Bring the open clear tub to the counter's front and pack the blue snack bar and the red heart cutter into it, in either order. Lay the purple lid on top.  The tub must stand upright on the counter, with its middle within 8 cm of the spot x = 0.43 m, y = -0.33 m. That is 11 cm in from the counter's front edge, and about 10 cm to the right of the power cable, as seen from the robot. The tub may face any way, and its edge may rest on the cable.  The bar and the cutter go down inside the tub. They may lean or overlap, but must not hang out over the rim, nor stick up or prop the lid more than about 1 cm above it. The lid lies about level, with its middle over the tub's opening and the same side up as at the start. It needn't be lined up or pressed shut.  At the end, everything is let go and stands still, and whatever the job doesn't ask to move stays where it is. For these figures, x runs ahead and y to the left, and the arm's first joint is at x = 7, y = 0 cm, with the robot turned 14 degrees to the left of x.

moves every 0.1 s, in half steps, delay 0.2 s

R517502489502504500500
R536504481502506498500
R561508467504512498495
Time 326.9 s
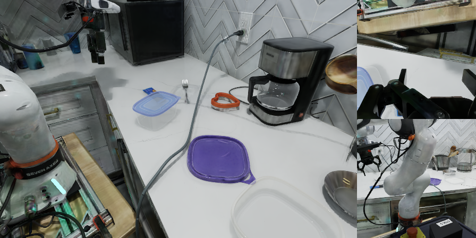C535 R424562421496596472441521578087e368479337

R582510457506514497495
R593512452507516495493
R597512448507514493500
R595510448507514493495
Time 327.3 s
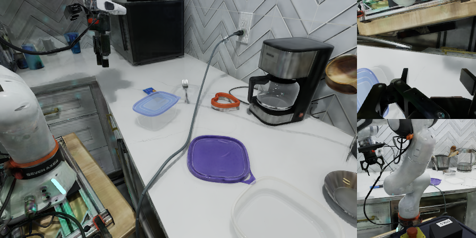C535 R431564417494596473446519582082e368479338

R593510448507514493500
R593510450507514493495
R595512450507514493500
R595512450507514493495
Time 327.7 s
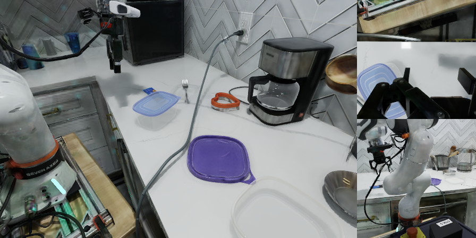C535 R444565410493597477454518587077e369479338

R595514450505514494500
R595514450505514494494
R597514450505514494500
R599512451505512494494
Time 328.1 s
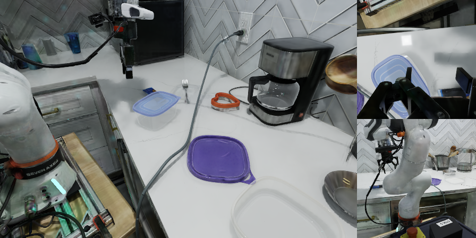C535 R456567403494598481463515591071e370478340

R599510451505512494500
R601508453505514494495
R603506453504514496500
R603506453502514496495
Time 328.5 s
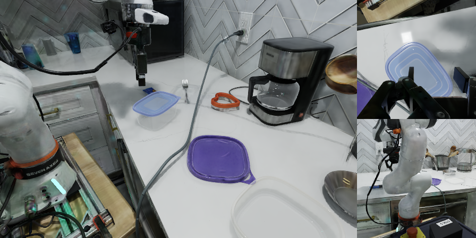C535 R468569395494599485471513595065e373477343

R605508451502514496500
R605508451503514494494
R607508451503514494500
R605508449503514494494
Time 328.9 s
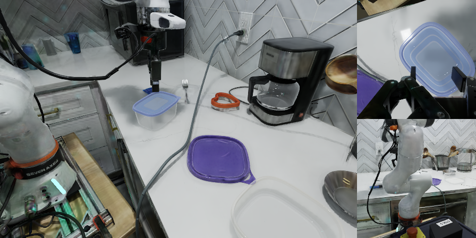C535 R481571389495599488479510597060e379476346

R605508449502514496500
R605508449502514496495
R607508449502514496500
R607508451504514496495
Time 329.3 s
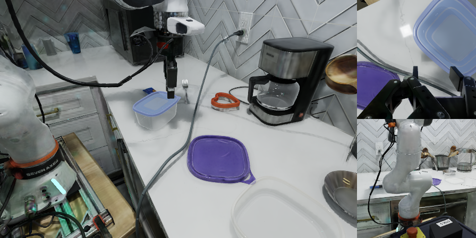C535 R493573382496600491488508599053e387475349

R607508451504514496500
R605510453506514497494
R604512457508516497500
R602518459509518495493
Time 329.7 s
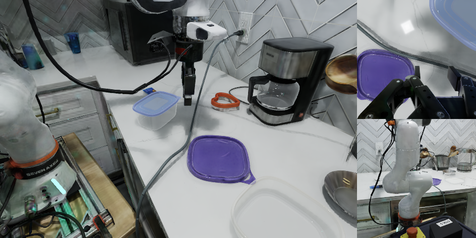C535 R506574374497600493496507600048e396475352

R602520459510518495500
R600528461510520495494
R596532462510518497500
R575526473506514497500
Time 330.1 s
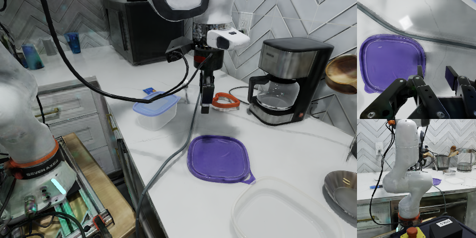C535 R519577367498600496506504600041e406476354

R564530480504508498500
R553530487
R547530488
R543528488
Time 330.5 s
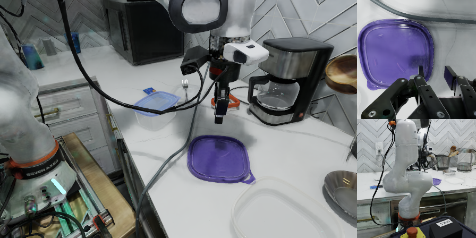C535 R528582363499600498513502599038e415478356

R535518489
R529516493
R525512494
R522514496504498496500
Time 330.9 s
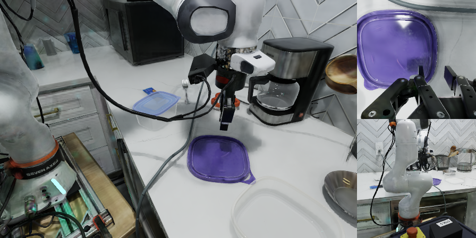C535 R531587361498600498514502599038e420480357

R520514496504498496500
R520516496
R518516496
R516510497
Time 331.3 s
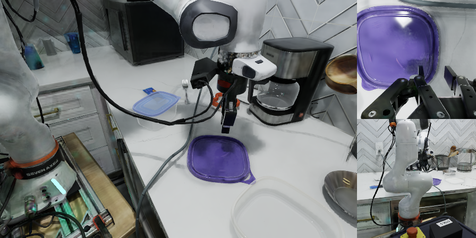C535 R532589361498600498513502599038e421480358

R514504497
R512500497
R512498497
R512498497
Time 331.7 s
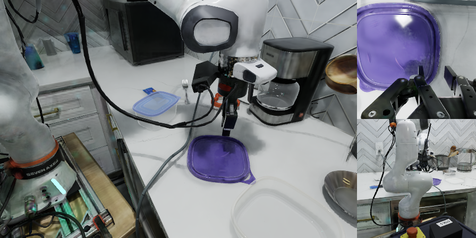C535 R533591361498600498513502599038e423481358

R510498497
R508498499
R506500501
R504500500
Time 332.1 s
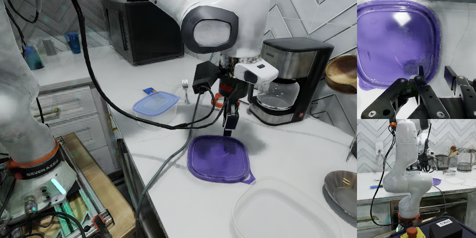C535 R534591360500600500513500599038e423481358

hold
hold
hold
hold
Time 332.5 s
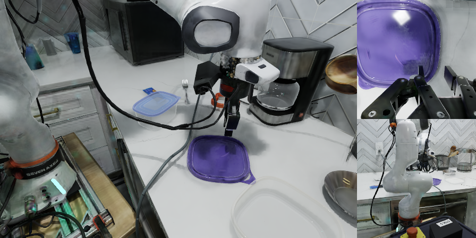C535 R535591360500600500513500599038e423481358

hold
R485506509500498500500
R471514515500496500500
R464528519
R462534521
R462534521500496500500
R468522517
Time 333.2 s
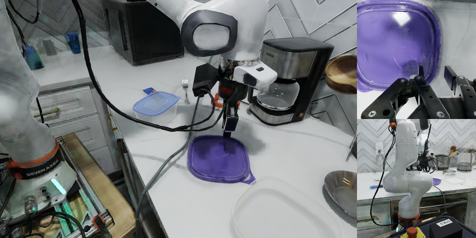C535 R533594361499600500512500599038e423481358

R475518514
R481516510
R483516511
R485514511
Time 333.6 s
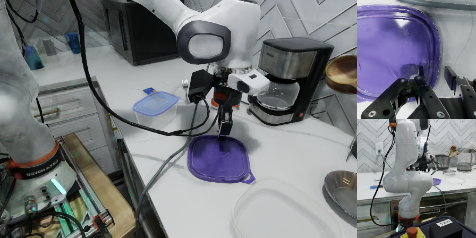C535 R531598362499600500511500599038e423481359

R487514511
R489514511
R489516511
R489518511
